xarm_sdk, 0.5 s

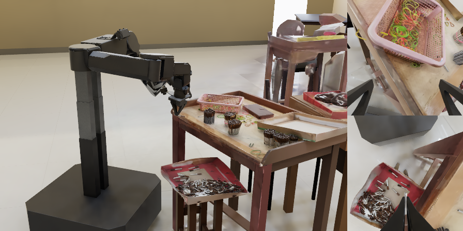R 386 -26 48, -16 5 -99, 22 98 2, 2. L 368 224 65, 78 -3 -63, 27 -89 37, 99. Camera 998 -1725 695, -33 88 -34, 94 35 0
right.set_servo_cartesian([386.4, -25.9, 48.2, 179.1, -9.7, 167.7])
right.set_gripper_position(19)
left.set_servo_cartesian([367.7, 223.7, 64.7, 149.5, -42.9, 38.8])
left.set_gripper_position(842)

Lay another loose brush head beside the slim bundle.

right.set_servo_cartesian([399.7, 19.0, 57.9, 180.1, -10.4, 190.9])
right.set_gripper_position(0)
left.set_gripper_position(840)
